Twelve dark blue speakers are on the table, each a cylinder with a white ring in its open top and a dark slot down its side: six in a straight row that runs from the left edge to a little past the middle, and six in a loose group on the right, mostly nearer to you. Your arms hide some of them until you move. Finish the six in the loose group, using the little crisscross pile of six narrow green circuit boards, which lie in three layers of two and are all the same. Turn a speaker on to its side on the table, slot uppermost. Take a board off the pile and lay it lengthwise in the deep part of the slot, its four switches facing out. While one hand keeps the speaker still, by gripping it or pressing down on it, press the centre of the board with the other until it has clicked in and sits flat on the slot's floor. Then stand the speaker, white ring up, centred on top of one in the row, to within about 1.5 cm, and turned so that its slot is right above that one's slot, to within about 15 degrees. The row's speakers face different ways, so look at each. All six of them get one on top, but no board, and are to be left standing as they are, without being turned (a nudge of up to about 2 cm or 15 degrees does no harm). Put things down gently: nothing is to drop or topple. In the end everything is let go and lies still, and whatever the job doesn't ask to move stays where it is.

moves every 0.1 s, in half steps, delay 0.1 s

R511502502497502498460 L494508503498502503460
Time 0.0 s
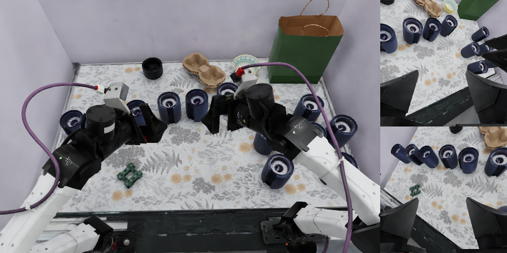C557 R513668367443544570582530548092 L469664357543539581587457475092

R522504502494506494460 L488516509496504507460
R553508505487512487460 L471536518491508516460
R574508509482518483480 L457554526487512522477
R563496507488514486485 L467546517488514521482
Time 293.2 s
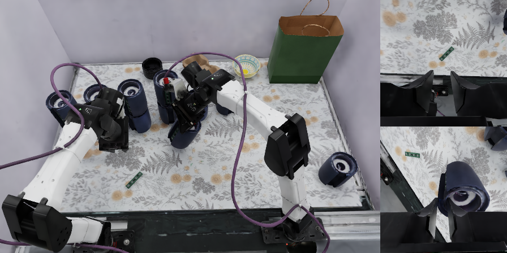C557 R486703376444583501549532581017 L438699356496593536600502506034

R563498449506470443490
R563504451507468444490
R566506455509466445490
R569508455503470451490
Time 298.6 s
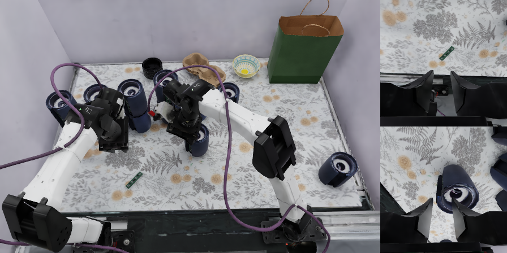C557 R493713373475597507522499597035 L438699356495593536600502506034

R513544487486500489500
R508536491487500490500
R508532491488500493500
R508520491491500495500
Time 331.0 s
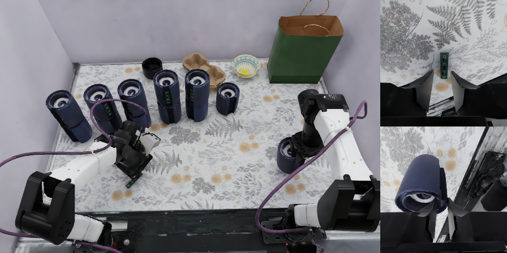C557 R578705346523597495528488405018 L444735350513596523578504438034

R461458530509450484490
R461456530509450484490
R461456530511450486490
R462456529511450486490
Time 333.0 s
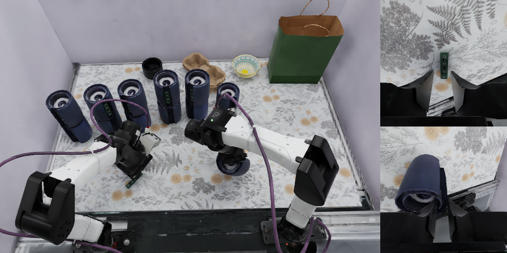C557 R534705349543583535589454500018 L444735350513596523578504438034

R459440538534448474490
R455438541537448473490
R451436543540448475490
R450434545543448474490
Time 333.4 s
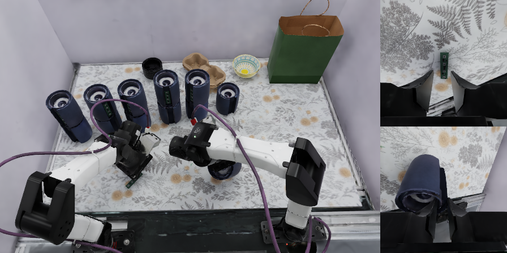C557 R524706347541576551579443521018 L444735350513596523578504438034

R451432548545450478490
R457428549544456480490
R463426550545462483490
R472426551544468484490
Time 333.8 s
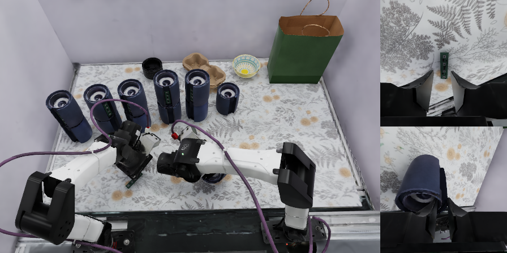C557 R517707347534570563571437532018 L444735350513596523578504438034

R478426550543472486490
R481426547543476486490
R484428546542478488490
R492430544539484488490
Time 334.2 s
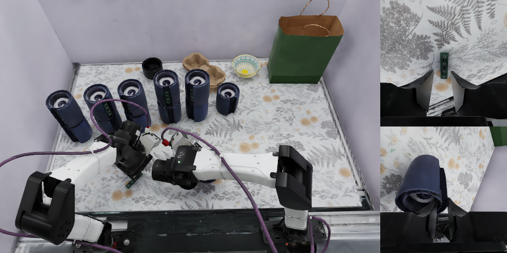C557 R512706348527565571564433537018 L444735350513596523578504438034

R492432544539484488490
R495432544540484487490
R495432544540486487490
R498432543538488490490
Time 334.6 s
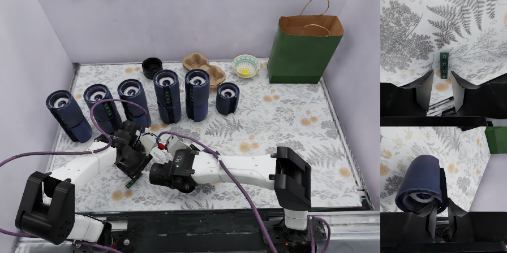C557 R510706348524563573561431539018 L444735350513596523578504438034

R502430543537492492490
R507430544536494494490
R509428545536496494490
R510428543536496494490
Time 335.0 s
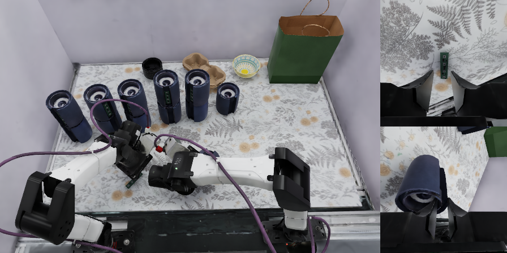C557 R509707348523563574560430540018 L444735350513596523578504438034

R510428543536496494490
R508428542536496494490
R508432537533498496490
R506438534529498498490
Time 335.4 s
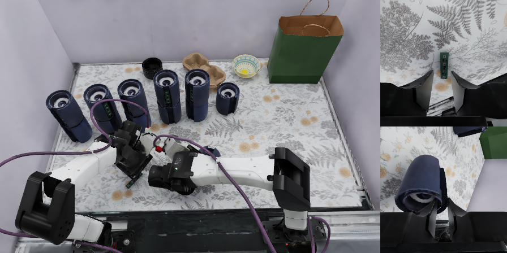C557 R509705349524559577557427538018 L444735350513596523578504438034

R503444527526498499490
R500450523522498502490
R500460519520500502490
R503472515515500502490
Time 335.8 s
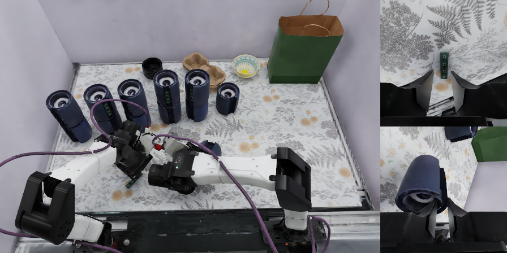C557 R509700351523554581556425534018 L444735350513596523578504438034

R503486511510500499490
R501496505
hold
R499504502
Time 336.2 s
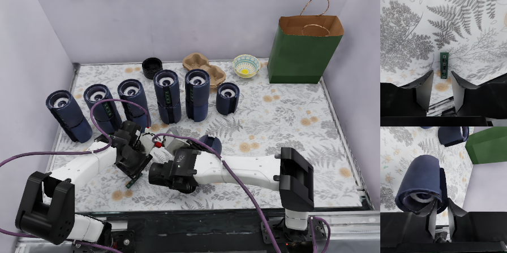C557 R510697353523550584556423531018 L444735350513596523578504438034

R499504502
R499504502
R499504502
R499504502
R499504502
R498504499
R498504499
R498504499
R498504499 L500506496495500501500
R498504499 L499512490492502502500
R498504499 L500520488489502503500
R498504499 L499528490488502505500
R498504499 L501532491488502505500
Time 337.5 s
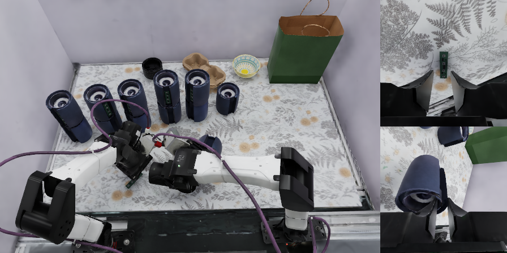C557 R510697353523550584556423530018 L443736349513597521578503438034

R498504499 L499532495492502502500
L499528497
L500528500
L502524501
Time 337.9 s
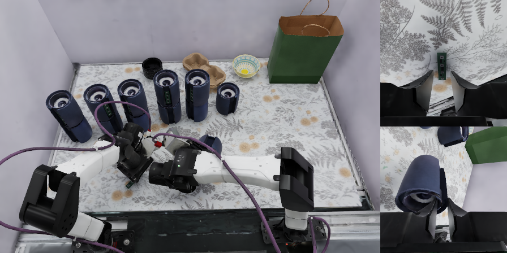C557 R510697353523550584556423530018 L443739348512598517578502437034

L501520503
L501516503
L501514503
L500514500
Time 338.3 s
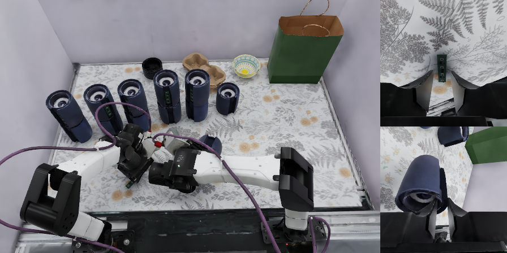C557 R510697353523550584556423530018 L443740348512598518578502437034

L500514500
L500512500497500501466
L500506500500500500466
L502502501500500500479
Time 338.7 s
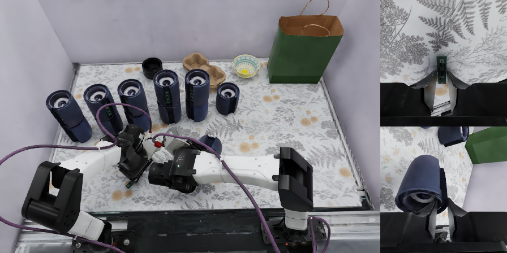C557 R510698353523550584556423530018 L443741348511598517578502437019

L502500501500500500484
L502500501500500500484
L500500500500500500484
hold
L502500501
L499492502
L500482500
L502472501
L502462501
L499444502503494499490
L500430504504490498490
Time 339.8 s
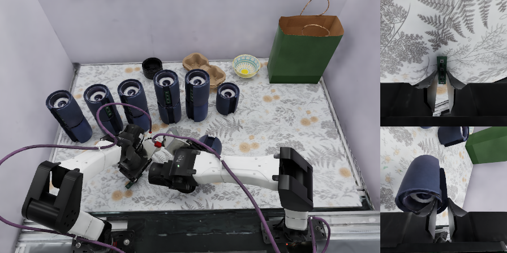C557 R510698353523550584556423530018 L443740347511598515578501437016

L495410501506476497490
L489398498505462496490
L485394494505452496490
L478396490500444496490
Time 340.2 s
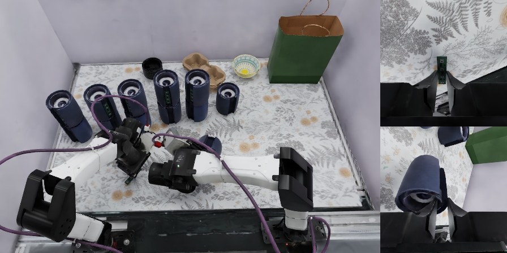C557 R510698353523550584556423530018 L444729349512597520584501445016

R493500500503494499490 L477396489498440496490
R486500501505488499490 L476392490495440497490
R487500502505488499490 L481416489497454498490
R478500498511482493490 L488416493496458500490
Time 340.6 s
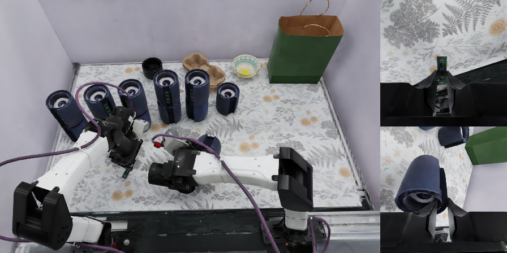C557 R509699354522548585555422530018 L442715350509597523594499467016

R465496496518474492490 L491414495493460500490
R463492497521474492490 L495414501493462500490
R455494494526472492490 L505416515493460500490
R450490494529470494490 L510426515486458504490
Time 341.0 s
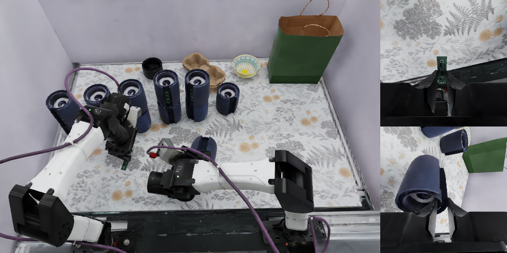C557 R505701352515543589548418531018 L443705352508597524598497479016

R460486497528476496490 L507444509488464505490
R460484497526478499490 L511452509490466506490
R457476498526480504490 L514460504490466506490
R457472498527480505490 L515462506490470506490
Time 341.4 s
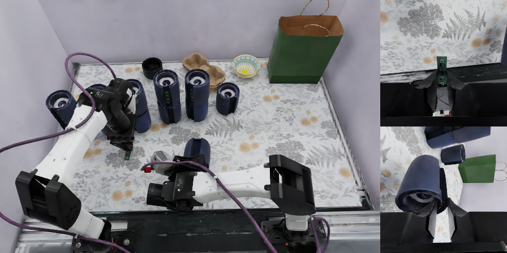C557 R500704351506534594538412529018 L446698357504598521600497495016

R456468495526480506490 L511468509492474505490
R457462493524482510490 L500478496495480504490
R456454495524484514490 L494482490497486505490
R458448496524486519490 L493482489500490504490
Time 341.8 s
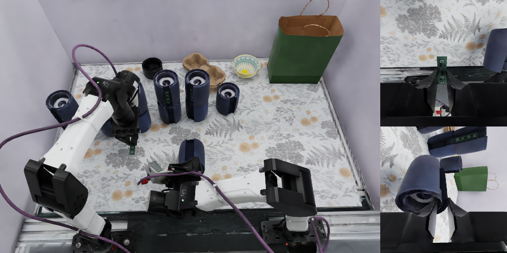C557 R496707350498526596530408526018 L449696360501598518600498504016

R459446494523486520490 L492480490501494503490
R460446493520486521490 L493480491501494503490
R458446492518488525490 L494482494
R457446491517488526490 L494484494
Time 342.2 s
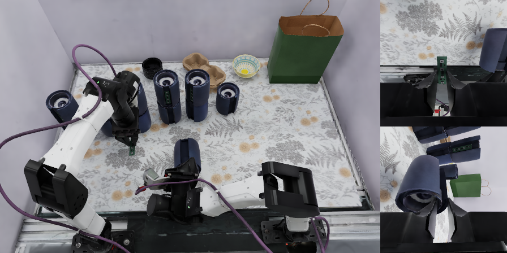C557 R492707350491519598526406520018 L449695359500599517600499506016

R456446492516486528490 L496490495
R457450491514486527490 L496494495
R454456491512484528490 L499496497
R448460490512482528490
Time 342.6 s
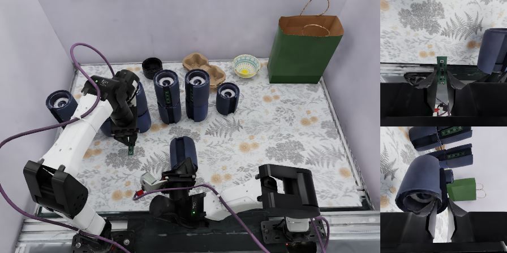C557 R490704349487510599527404513018 L448694358498599516600500508016

R442468489510478527490
R438478487510474527490
R432482485510470527490
R426480487511466529490
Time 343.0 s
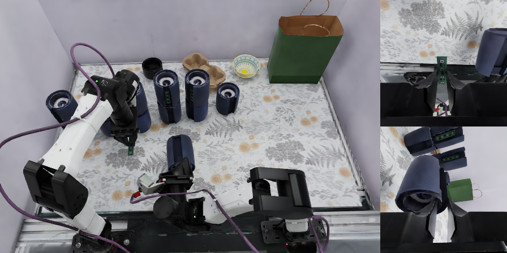C557 R487703348487504599528404507018 L448694358498599516600500508016

R420478486512462530490
R418486486513456533490
R416492485515452534490
R422498487511452532490
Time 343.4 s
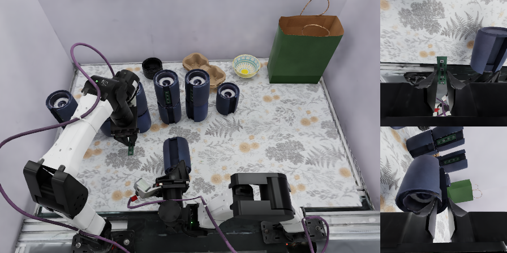C557 R484707348486499599530405503018 L448694358498599516600500508016

R428496488508452530490
R430492489506452529490 L510506499503498499490
R430494489504454528490 L521512496504494500490
R430500489504454525490 L542530488507488500490
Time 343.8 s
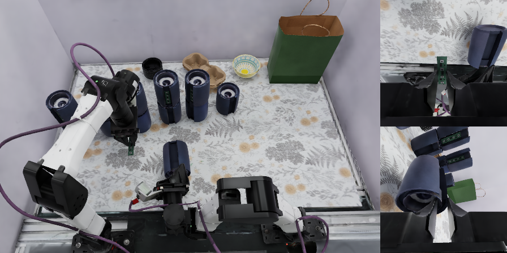C557 R484712347487498599532405502018 L449693358499598517600500508016

R427506490503452523490 L554552479508482502490
R427500490502452524490 L553558478507480504490
R427500490502452524490 L557564494506474501490
R427500490502452524490 L554564511507470500490
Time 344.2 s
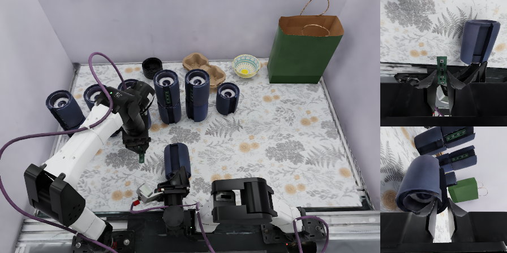C557 R485717347487498599532405503018 L457698353497598520599500511016

R427502490500452523490 L550566518504470500490
R427496490500452523490 L538560518503474502490
R425494489500452523490 L528560523498478503490
R425494489501452522490 L517562526494480503490
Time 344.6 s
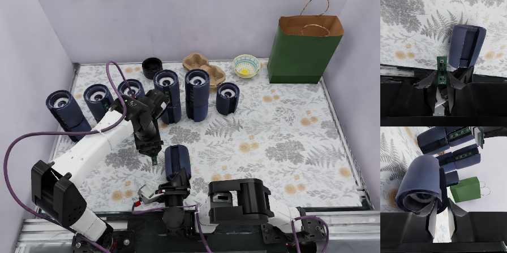C557 R485720347487499599534406503018 L465704354497597524598498521016

R425496489500452519490 L510562527492484502490
R425494489500452519490 L506558522492486502490
R425492489499452521490 L505552515492490502490
R425494489500452519490 L503546511491490504490
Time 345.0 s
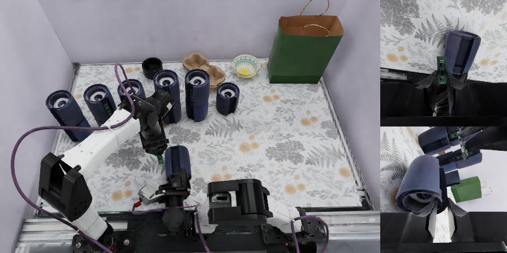C557 R485721347487499599534406503018 L468708357497597524596497527016

R425494489500452519490 L499548506489492503490
R424492490500452519490 L497550505489492503490
R424492490500452519490 L495550504489494503490
R424492490500452519490 L494550503489494503490
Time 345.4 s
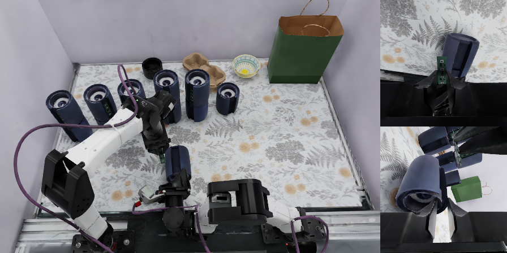C557 R485721347487499599534406503018 L469710359496597524596496529016

R424492490500452519490 L493546500487494502490
R424492490502452517490 L494542499489494503490
R424492490500452516490 L493538496489496503490
R424492490502452513490 L494536494489496503490
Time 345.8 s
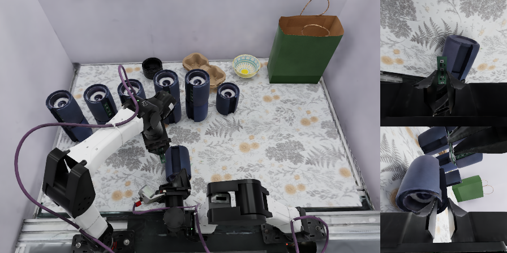C557 R485721347487499599537407503018 L469711360496597524595496530016

R424492490501452510490 L494536494489496503490
R424492490502454508490 L494536494489496503490
R429492491502458504490 L494532494489498503490
R438494491502462501490 L495520497492498502490
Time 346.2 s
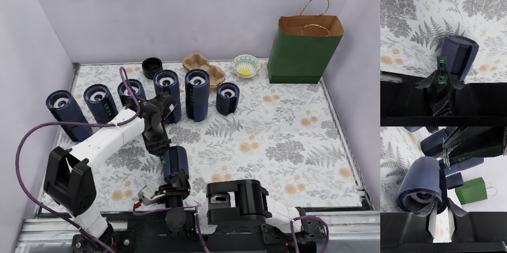C557 R483721347483498598541409505018 L469714359495598521595498531016

R446494494502466501490 L498506499
R450496494503470499490
R452496495501470498490
R455498494501472498490
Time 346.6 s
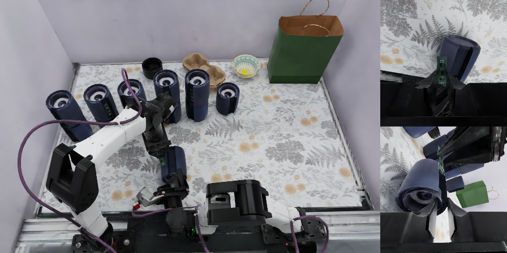C557 R481720347479498598541409507017 L468716359495598518595499532016

R459498494500476500490
R459498494500476500490
R463500497500478500490
R470500496500482500490
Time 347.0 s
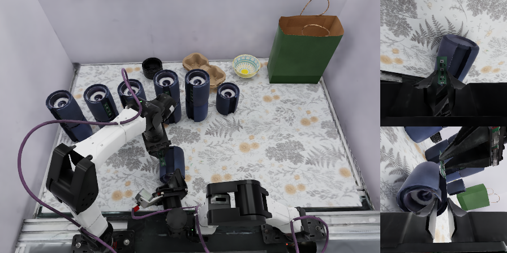C557 R479720346474497597541409508017 L468716359495598518595499532016

R478500498501486498490
R487502499501492498490
R495502501
hold
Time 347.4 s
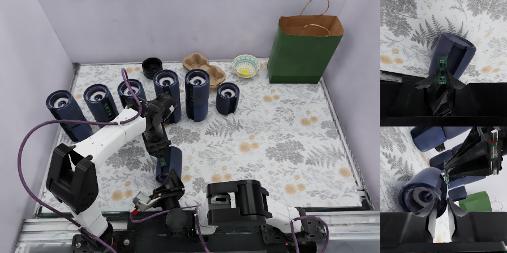C557 R475720346467497594540409511018 L468716359495598518595499532016

R503502502
R503502502
R505502503
R505502503
R505502503
R505502503
R505502503
R505502503
R505502503 L505492503501506498490
R503502502 L509488505500510496490
R506500501498504503490 L515484506500520493490
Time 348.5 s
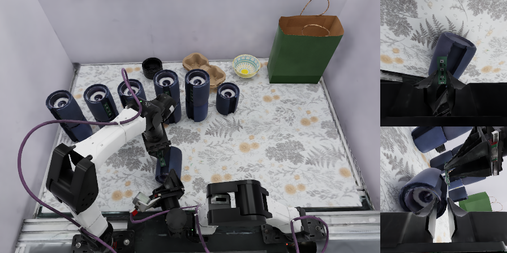C557 R475720346466497594540409512018 L468716359495598518595499532016

R508500502498502508490 L519482507498528492490
R511498502495502513490 L522488506494536490490
R513496501494502518490 L524496507492540490490
R515496502493502519490 L519506504492536493490
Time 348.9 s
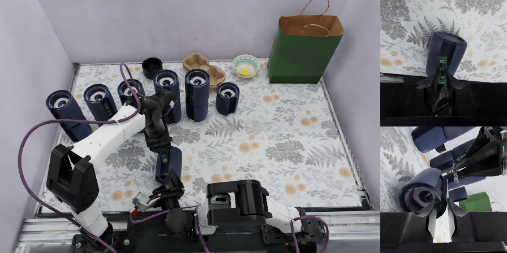C557 R475720346466497594540409512018 L471712361502598519598494520016

R515496502493502519490 L516514500491534495490
R516496500492502521490 L516516500494532494490
R516496500493500519490 L519514504495530492490
R514496499494500518490 L517514507495526492490
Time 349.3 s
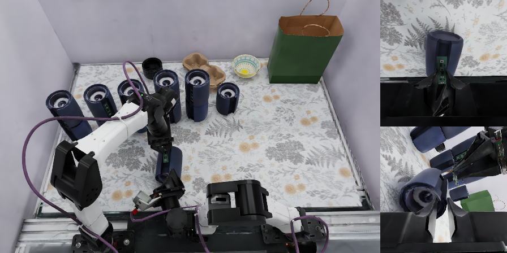C557 R476720346467497595544411512018 L473713360506599515599493508016

R514496499495500516490 L516514509498524492490
R512496500496500514490 L513512510500518493490
R512498500495500513490 L511510509501514494490
R510498499497500510490 L511508509502510497490
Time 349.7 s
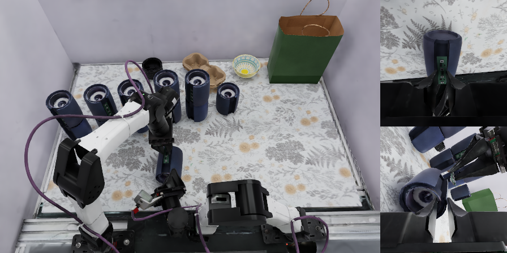C557 R476720346468496595547413513018 L474714361508599513600491502016

R505498499497498505490 L509508508502508497490
R502500497 L509508508502506497490
L509508508502506497490
R499500495 L508508507
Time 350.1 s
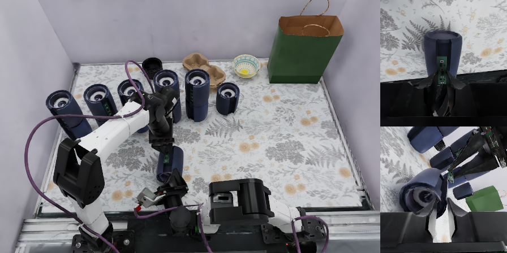C557 R477719347468496595552416514018 L474714361510599513600490500016

R498500496 L504508505
R498500496 L502506501
hold
L499502497
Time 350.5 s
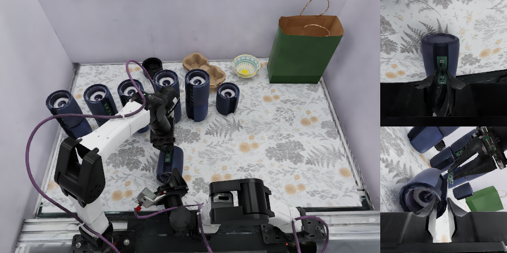C557 R477719347468496595552416514018 L475715362511598514599489498016

L498504496
L496504495
L498504496
L498502496
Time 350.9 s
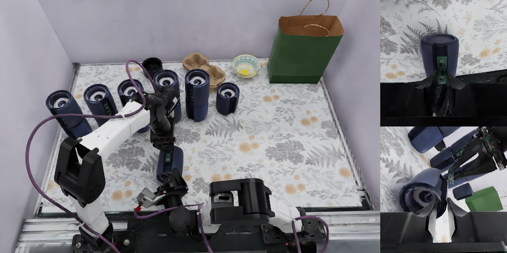C557 R477719347468497595551415514018 L475715362511598514599489498016

L498502496
L498502496
L498502496
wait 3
L498504499497500501490
L497508501495500501490
L497512501495500501490
L497514501494500503490
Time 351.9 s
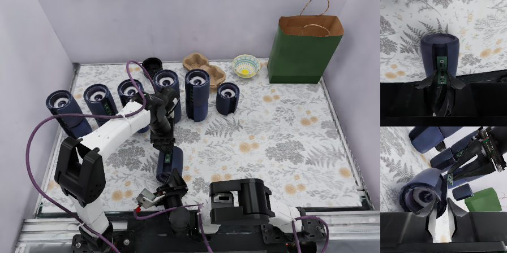C557 R477719346467497594550414514018 L475716362511599513599489498016

L499508502
hold
hold
L500494500
